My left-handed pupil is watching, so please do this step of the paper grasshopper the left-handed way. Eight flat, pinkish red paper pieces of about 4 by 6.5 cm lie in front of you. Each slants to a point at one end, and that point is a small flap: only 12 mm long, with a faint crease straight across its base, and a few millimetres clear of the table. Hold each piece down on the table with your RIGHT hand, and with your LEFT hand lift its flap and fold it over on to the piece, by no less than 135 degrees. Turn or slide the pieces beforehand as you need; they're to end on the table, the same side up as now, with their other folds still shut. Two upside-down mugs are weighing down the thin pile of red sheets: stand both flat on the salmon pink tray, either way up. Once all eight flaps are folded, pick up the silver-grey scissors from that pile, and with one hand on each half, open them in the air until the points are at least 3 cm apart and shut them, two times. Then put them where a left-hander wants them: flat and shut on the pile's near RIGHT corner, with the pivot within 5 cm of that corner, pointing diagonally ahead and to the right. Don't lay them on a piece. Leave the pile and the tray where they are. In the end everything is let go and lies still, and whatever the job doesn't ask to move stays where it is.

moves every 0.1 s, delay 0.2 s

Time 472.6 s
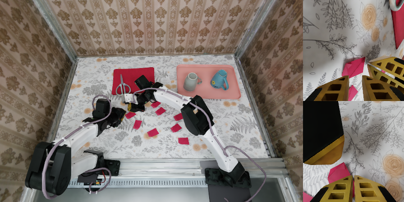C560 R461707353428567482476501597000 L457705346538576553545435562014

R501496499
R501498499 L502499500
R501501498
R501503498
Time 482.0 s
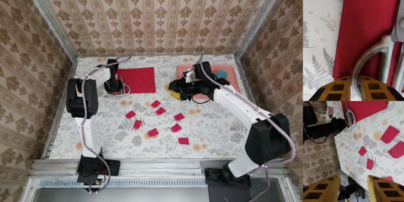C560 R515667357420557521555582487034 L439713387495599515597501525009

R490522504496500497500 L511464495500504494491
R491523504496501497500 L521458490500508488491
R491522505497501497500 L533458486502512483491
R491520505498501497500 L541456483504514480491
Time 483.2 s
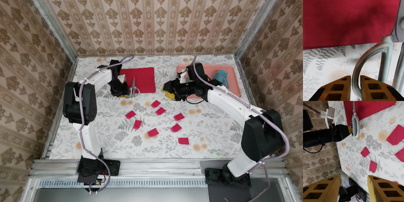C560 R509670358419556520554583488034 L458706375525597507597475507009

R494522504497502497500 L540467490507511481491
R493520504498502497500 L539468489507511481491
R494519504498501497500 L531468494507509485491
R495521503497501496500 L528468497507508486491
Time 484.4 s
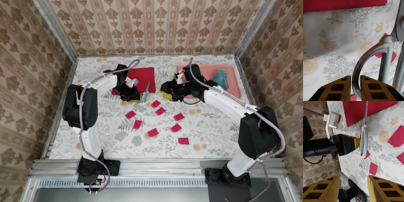C560 R506672359419556520554583487034 L476702365549587499587451492009

R497517503498502497500 L517471500507505490491
R497517503498502497500 L515471501507504491491
R498515502498501497500 L513472502507504492491
R499510501498501498500 L513472502507504492491
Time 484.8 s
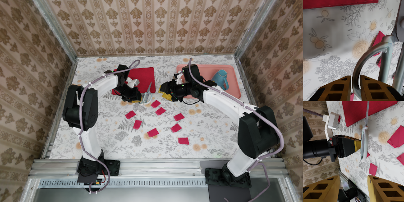C560 R506674359420556520555583487034 L478702365551586498585449491009

R500505500 L512472502507504492491
L512472502507504492491
L511475502507503493491
L508482502505502495491
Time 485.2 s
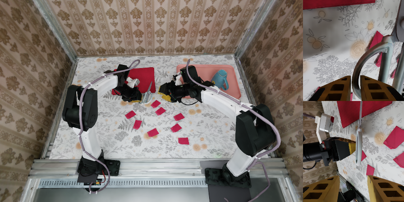C560 R505677360421558520556581485034 L479700364553585499584447489009

L504491503503501497491
L501499503
L500501503
L499501503
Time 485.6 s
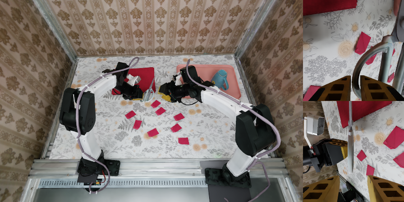C560 R505677360421558520556581485034 L481695364557582501581444484009

L499501503
L499501502
L499501502
L499501502
L499501502
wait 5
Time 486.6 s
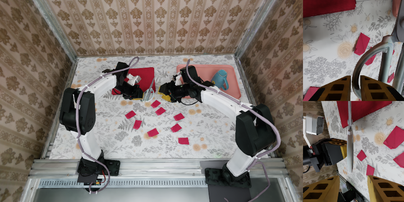C560 R505677360421558520556581485034 L482694365558582502581443484009

L500503500
L500503499
R492504502501501499495 L499503500
R484507505501502499495 L499502500
R480509507502502499500 L499502500
R485510509501503499500 L500502499
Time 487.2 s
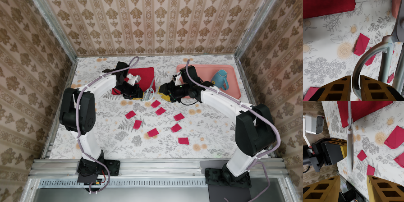C560 R504677359421558520556581485031 L482694365558582502581443484009

R490508512502504499500 L500502499
R493505514502504499500 L499502500
R492504513502503499500 L499502500
R492504512 L499502500
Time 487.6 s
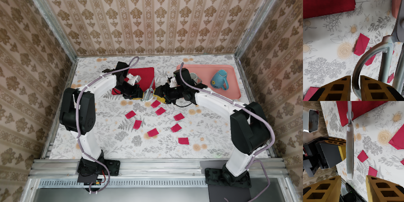C560 R499680359422559520557581485030 L482694365558582502581443484009

R492501512502502500500 L500502499
R492498513503502501500
R491498513504502501500
R492498513503502500500
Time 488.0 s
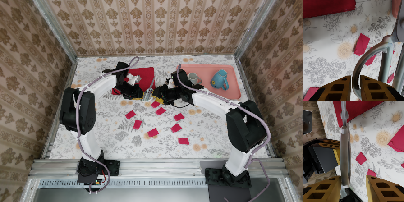C560 R497683359422560519558580484030 L482694365558582502581443484009

R494496511503502500500
R496495511503502500500
R498494510503502500500
R498494510503501500500
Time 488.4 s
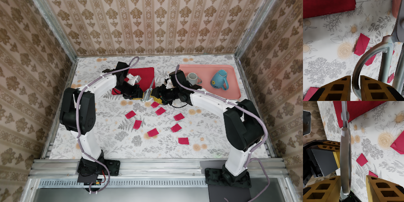C560 R495684360422560520558580484030 L482694365558582502581443484009

R498494510503501500500
R499496508
R500500504
R501502502
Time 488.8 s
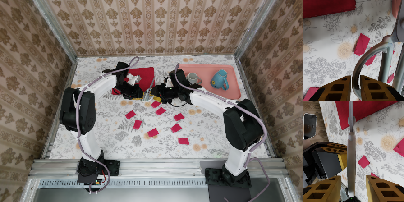C560 R495683362422559522557581485030 L482694365558582502581443484009

R501501502
hold
hold
hold
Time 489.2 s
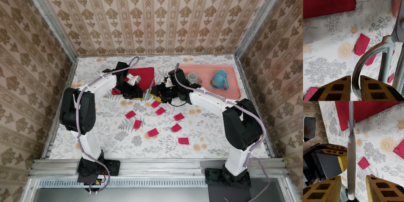C560 R495683362423559522557581485030 L482694365558582502581444484009

hold
hold
R501500500500500500470
R501500500500500500470
R500500500500500500490
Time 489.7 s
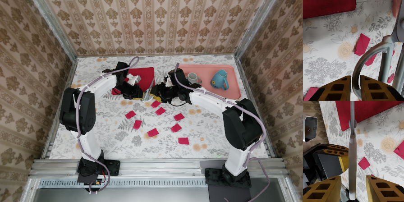C560 R495683362422559522557581485020 L482694365558582502581444484009

R500500500500500500493
R500500499500500500493
R501500500500500500493
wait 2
R503498499497495501493 L498503502503505500491
R506496500493490502493 L496505506506510499491
R507494500490485503493 L495506509509515498491
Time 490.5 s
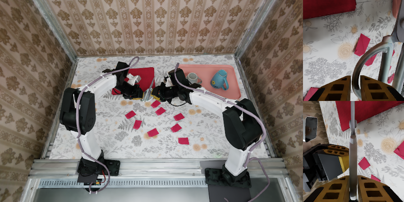C560 R495683362422559522557581485008 L482694365557582502581444484009

R508493498489484504493 L495506509511517497491
R509491496490485504493 L496503508511518498491
R508491494492488503493 L498500504509515498491
R507491494492489504493 L499500505509515499491
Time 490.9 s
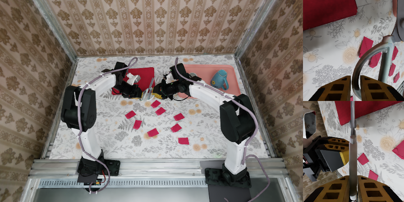C560 R496683364420559508558580485008 L480697368560580503578443474009

R507492494492488504493 L498500505509515499491
R507492495491487504493 L498501506510516498491
R506493494492489504493 L498501503508515499491
R505494491493492503493 L500500499505512499491
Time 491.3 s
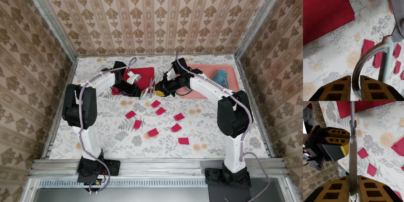C560 R498681366419558496558580486008 L479697371561579503574444461009

R505494490495495502493 L501499497503509500491
R503495490496497502493 L500498496501506500491
R502495491496497502493 L500498496500505501491
R501496492496498502493 L499498496500504501491
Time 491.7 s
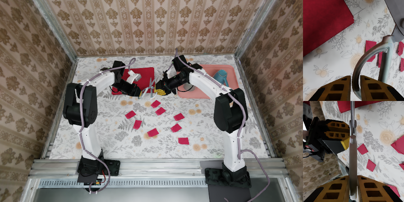C560 R499681366418557490558580487008 L479698372562578503570446453009

R501496492497498502493 L499498496499503501491
R500497493497498502493 L499499496
R500498494498498501493 L500499497
R500498496
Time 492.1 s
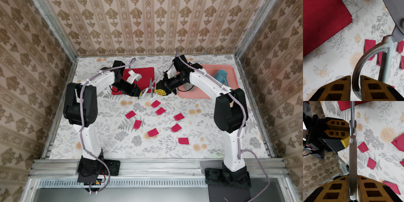C560 R499680365418556488557581485008 L479698372562578502568447450009

R500499497
hold
hold
hold
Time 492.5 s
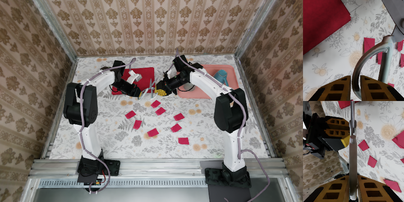C560 R499680365418555487557581484008 L479697371562578500568447449009

hold
hold
R496501499505505499493 L500499497496493501491
R493503497508511498493 L502497493492487502491
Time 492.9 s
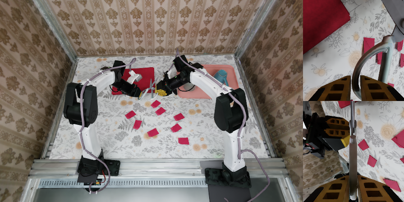C560 R500680364418555486557581484008 L479697371562578500567447449009

R491505496511516497493 L503495489489483503491
R488500497513518495493 L503491488489482502491
R485497501514517496493 L501486492492482502491
R486493503512513497493 L498485497496485502491
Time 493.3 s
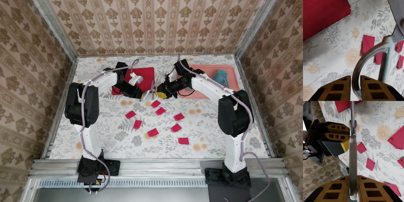C560 R500683363418557495556581482008 L481699368560580497572444459009

R488493502511512498493 L499485497497486502491
R489495501511513498493 L500486496497486502491
R490495499511514498493 L501486494497486502491
R491494499511513498493 L501485495498488502491
